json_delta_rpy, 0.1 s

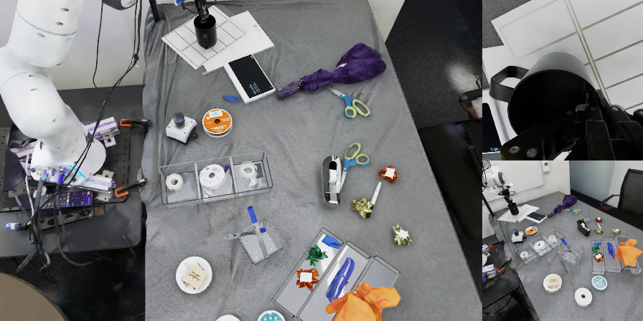R 388 527 105, 1 1 -100, -23 97 0, 5. Camera 453 -558 1071, 3 45 -89, 100 -7 0

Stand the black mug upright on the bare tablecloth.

{"arm": {"position": {"x": -1.1, "y": -1.4, "z": 0.8}, "grip": 0.00}}
